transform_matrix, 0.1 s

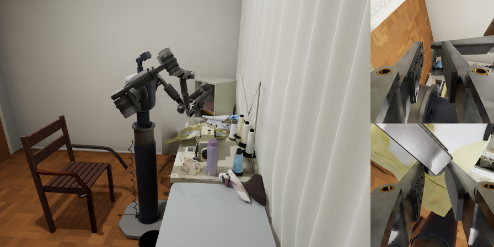R 353 40 268, 10 32 -94, 34 -90 -27, 20. L 372 52 260, -42 -83 -37, -17 -33 93, 18. Camera 531 -1772 849, -10 93 -34, 99 11 0
right matrix: 0.936 0.337 0.099 0.353 0.292 -0.902 0.318 0.040 0.196 -0.269 -0.943 0.268; gripper: 0.020
left matrix: 0.893 -0.170 -0.417 0.372 -0.450 -0.334 -0.828 0.052 0.001 0.927 -0.375 0.260; gripper: 0.018

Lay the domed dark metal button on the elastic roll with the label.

right matrix: 0.936 0.337 0.100 0.352 0.292 -0.903 0.315 0.043 0.197 -0.266 -0.944 0.268; gripper: 0.015
left gripper: 0.015
